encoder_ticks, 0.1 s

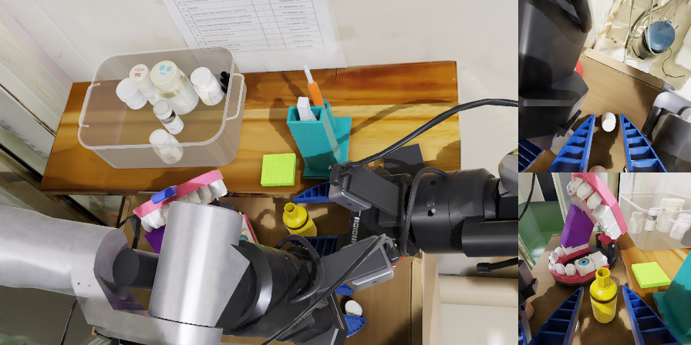R joints -77 -57 98 -76 -13 -46 -35, 424 -5 17, 6 95 -31, 100 -6 -1, 50. L joints -87 39 -77 -113 -109 -66 -123, 326 -68 -11, 17 -34 -93, -89 -45 0, 33. Camera 151 -195 717, 42 31 -85, 14 -95 -28
1171,1400,3164,1178,1898,1526,1653,50,1055,2496,1175,766,803,1295,648,33

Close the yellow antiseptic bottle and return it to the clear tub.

1172,1401,3162,1180,1897,1526,1651,46,1057,2495,1174,767,802,1297,650,29
